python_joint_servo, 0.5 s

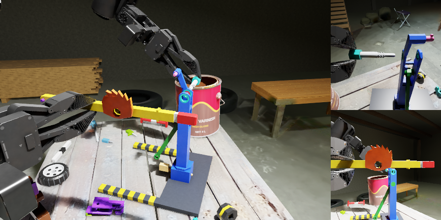R joints 106 -78 -65 -142 -146 -3 31, 360 -160 286, 69 72 0, 0 0 -100, 16. L joints 55 145 45 -106 35 20 -5, 623 56 262, 64 -44 -63, -55 30 -78, 20. Camera 424 -588 467, 16 90 -41, 99 -17 0
right.servo_j([1.850, -1.365, -1.137, -2.480, -2.544, -0.047, 0.542])
right.gripper.move(0.016)
left.servo_j([0.962, 2.535, 0.781, -1.847, 0.618, 0.356, -0.087])
left.gripper.move(0.020)

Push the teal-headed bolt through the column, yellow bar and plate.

right.servo_j([1.895, -1.505, -1.192, -2.482, -2.559, -0.184, 0.492])
right.gripper.move(0.000)
left.servo_j([0.962, 2.537, 0.778, -1.844, 0.617, 0.352, -0.083])
left.gripper.move(0.000)
